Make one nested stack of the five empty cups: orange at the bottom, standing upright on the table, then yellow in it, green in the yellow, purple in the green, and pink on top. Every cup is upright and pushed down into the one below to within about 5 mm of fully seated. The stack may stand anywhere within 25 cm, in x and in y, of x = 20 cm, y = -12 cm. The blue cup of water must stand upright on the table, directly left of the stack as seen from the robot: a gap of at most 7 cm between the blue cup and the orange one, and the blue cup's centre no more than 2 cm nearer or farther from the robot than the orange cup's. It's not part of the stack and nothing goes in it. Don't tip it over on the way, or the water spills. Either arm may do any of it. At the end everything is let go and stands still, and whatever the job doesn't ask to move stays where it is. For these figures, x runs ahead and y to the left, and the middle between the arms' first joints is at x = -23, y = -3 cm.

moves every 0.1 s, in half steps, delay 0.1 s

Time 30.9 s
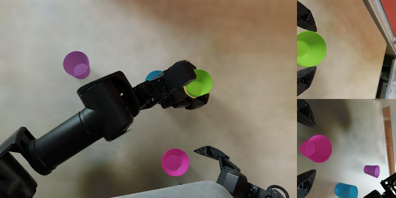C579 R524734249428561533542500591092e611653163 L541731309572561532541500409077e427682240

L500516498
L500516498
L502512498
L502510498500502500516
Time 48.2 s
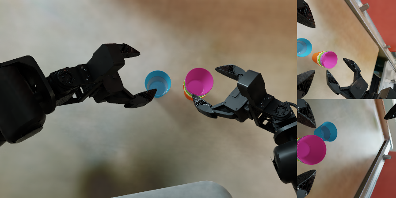C579 R537718305442562553567500574092e600676192 L503695306572561532541500409092e396667238

R558428452
R553444456
R544454466
R526476480
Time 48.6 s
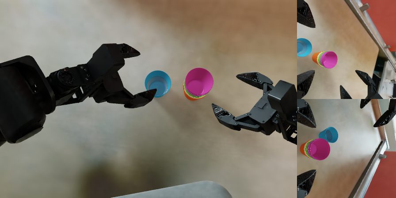C579 R546705296442562553567500574092e605670183 L503695306572561532541500409092e396667238

R511490494
hold
hold
hold
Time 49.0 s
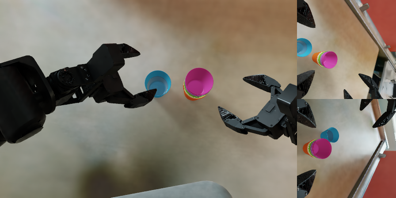C579 R549703295442562553567499574092e606669181 L503695306572561532541500409092e396667238

hold
hold
hold
hold
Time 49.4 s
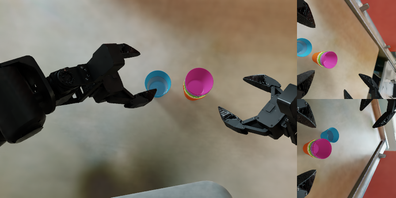C579 R549702295442562553567499574092e606669181 L503695306572561532541500409092e396667238

hold
hold
hold
hold
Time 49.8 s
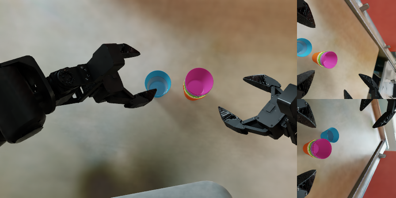C579 R549702295442562553567499574092e606669181 L503695306572561532541500409092e396667238

hold
hold
